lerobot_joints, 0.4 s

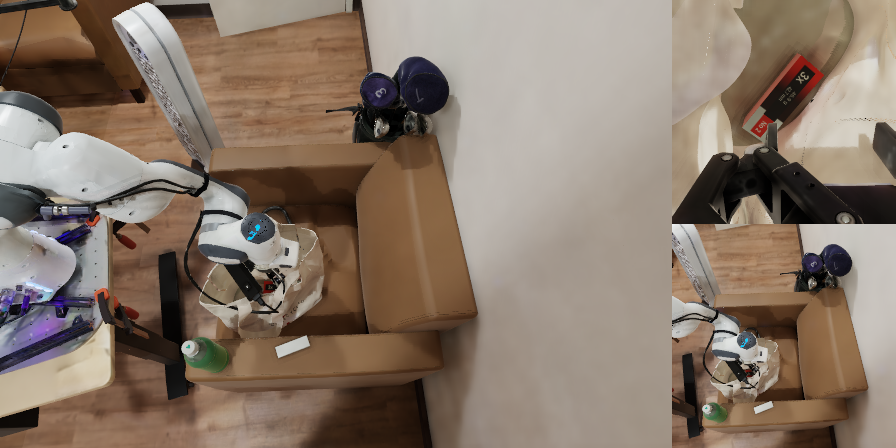R joints -18 44 3 -110 2 149 -43, 563 -140 3, -7 9 -99, -42 90 11, 70. Camera 646 -557 1054, 13 44 -89, 96 -28 0
{"j1.pos": -18.5, "j2.pos": 44.3, "j3.pos": 3.5, "j4.pos": -110.0, "j5.pos": 2.1, "j6.pos": 148.9, "j7.pos": -42.6, "grip.pos": 80}

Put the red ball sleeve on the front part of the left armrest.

{"j1.pos": -18.4, "j2.pos": 54.0, "j3.pos": 3.7, "j4.pos": -105.4, "j5.pos": 3.2, "j6.pos": 154.6, "j7.pos": -40.8, "grip.pos": 80}
